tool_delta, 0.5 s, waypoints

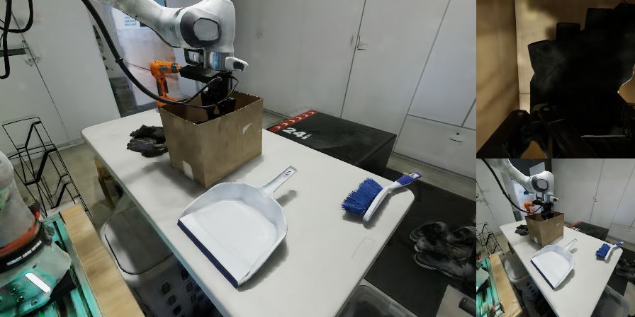R -80 319 718, -10 99 -11, -72 1 69, 55. Camera 460, -2 54 84, 100 3 0

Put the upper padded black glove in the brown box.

R489502589500499499534
